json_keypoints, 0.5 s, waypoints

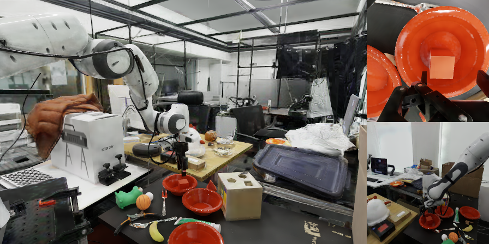R 689 211 98, 0 -1 -100, 33 94 -1, 76. Camera 168 -561 545, 56 81 -20, 82 -57 -1
{"arm": {"points": [689.4, 212.6, 218.5, 673.7, 166.3, 98.9, 705.2, 256.7, 98.0]}}

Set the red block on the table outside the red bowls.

{"arm": {"points": [690.2, 205.1, 149.8, 674.8, 159.4, 29.9, 706.2, 250.1, 29.7]}}
